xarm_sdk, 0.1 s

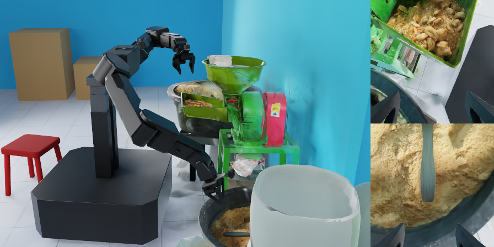R 479 -371 351, 46 -8 -89, -19 -98 0, 47. L 275 204 744, 28 -57 -77, -90 -43 0, 64. Camera 488 -1762 1181, -10 93 -34, 99 11 0
right.set_servo_cartesian([478.8, -371.0, 351.1, -179.9, -27.7, -10.8])
right.set_gripper_position(403)
left.set_servo_cartesian([274.7, 203.6, 744.3, -179.7, -39.7, -64.5])
left.set_gripper_position(543)

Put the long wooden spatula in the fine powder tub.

finish()
